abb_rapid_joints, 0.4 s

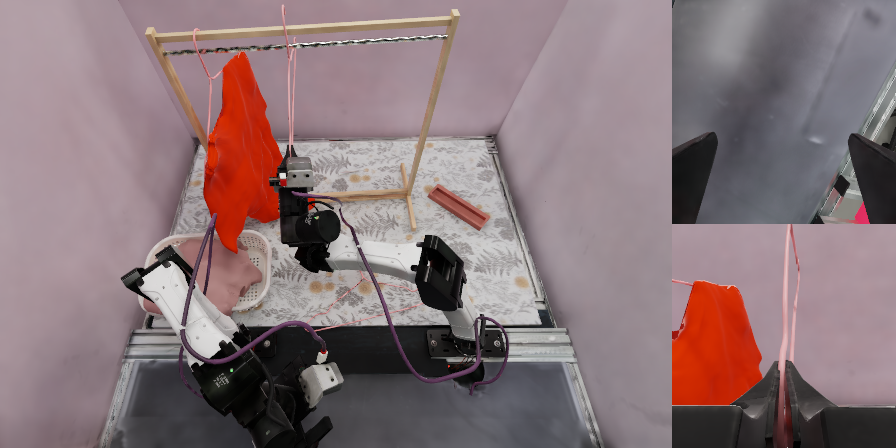R joints 72 118 100 71 56 -40, 303 131 439, 89 6 45, 13 -99 -11, 3. L joints -138 68 64 -59 -23 -75, -179 97 189, -3 -58 -82, -84 -43 34, 93. Camera -190 25 961, 51 2 -86, 0 -100 -2
T_ROB_R: MoveAbsJ [71.6,118.2,99.6,70.9,56.3,-39.6], vmax, fine, tool0;
T_ROB_R: g_MoveTo 3.1;
T_ROB_L: MoveAbsJ [-138.3,67.7,64.3,-59.4,-23.4,-74.6], vmax, fine, tool0;
T_ROB_L: g_MoveTo 93.2;

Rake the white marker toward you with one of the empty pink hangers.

T_ROB_R: MoveAbsJ [69.3,121.4,99.7,68.3,50.8,-37.4], vmax, fine, tool0;
T_ROB_R: g_MoveTo 0.0;
